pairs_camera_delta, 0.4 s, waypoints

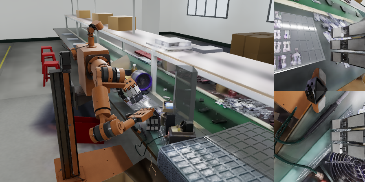R 47 275 1700, 8 97 23, -100 8 1, 49, tips -133 -50 134, -147 -106 132, -126 -135 130, -103 -161 118. L -55 86 2061, 21 81 56, 91 5 -40, 48, tips -132 60 129, -141 113 127, -118 141 127, -93 166 116. Camera 860, 0 -94 -34

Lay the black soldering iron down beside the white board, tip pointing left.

R: position x=+1 y=+2 z=+1 rotation rx=+0.1 ry=+0.3 rz=+0.0 grip=-1 thumb thumb_x=+0 thumb_y=+0 thumb_z=+0 index index_x=+0 index_y=+0 index_z=+0 ring ring_x=+0 ring_y=+0 ring_z=+0 | L: position x=+0 y=+0 z=+0 grip=-1 thumb thumb_x=+0 thumb_y=+0 thumb_z=+0 index index_x=+0 index_y=+0 index_z=+0 middle middle_x=+1 middle_y=+0 middle_z=+0 ring ring_x=+0 ring_y=+0 ring_z=+0
